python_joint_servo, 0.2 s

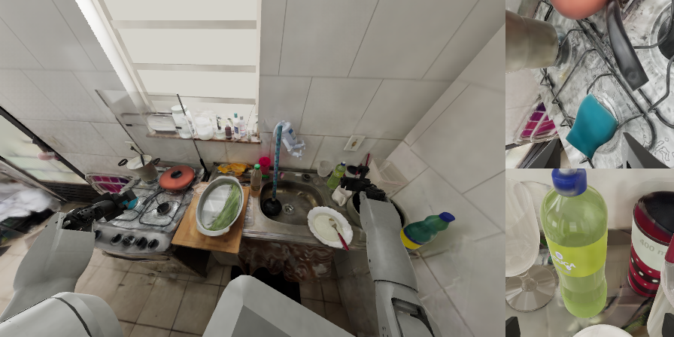R joints -28 -11 11 67 -9 -31 11, 844 -196 184, 85 23 -47, 26 -97 0, 79. L joints -41 17 62 -113 -31 11 49, 203 759 237, 62 46 -64, -26 -64 -72, 35. Torso joints -87. Base. Head 25 46. Camera 128 79 794, 65 30 -70, 43 -90 0
right.servo_j([-0.496, -0.187, 0.190, 1.172, -0.157, -0.546, 0.195])
right.gripper.move(0.079)
left.servo_j([-0.715, 0.298, 1.081, -1.979, -0.548, 0.193, 0.862])
left.gripper.move(0.035)
torso.move(-0.087)
base.move(0.000, 0.000, 0.000)
head.move(0.434, 0.809)

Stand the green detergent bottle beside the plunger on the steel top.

right.servo_j([-0.526, -0.183, 0.190, 1.156, -0.153, -0.536, 0.199])
left.servo_j([-0.715, 0.296, 1.085, -1.977, -0.549, 0.196, 0.865])
left.gripper.move(0.036)
